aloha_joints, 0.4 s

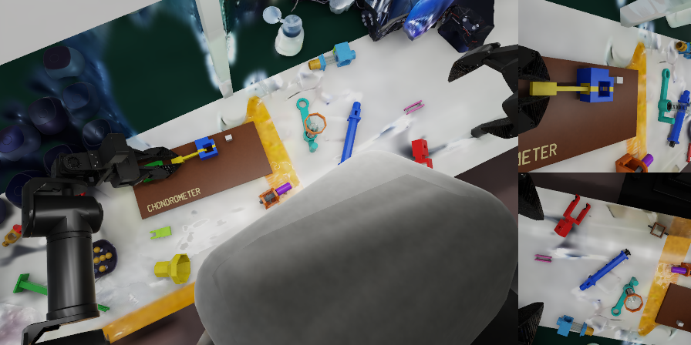R joints 79 -56 -89 -145 -7 4 82, 246 -380 311, 18 15 -97, 93 28 21, 92. L joints -11 30 -12 -81 -10 0 -80, 404 163 33, 0 -75 -66, -100 -1 1, 15. Camera 145 34 873, 19 -7 -98, -34 -94 0
[-0.195, 0.530, -0.216, -1.410, -0.182, 0.008, -1.397, 0.17, 1.383, -0.985, -1.553, -2.533, -0.121, 0.069, 1.439, 1.00]

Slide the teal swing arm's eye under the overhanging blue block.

[-0.189, 0.550, -0.206, -1.420, -0.186, 0.005, -1.402, 0.00, 1.383, -0.985, -1.553, -2.533, -0.121, 0.069, 1.439, 1.00]
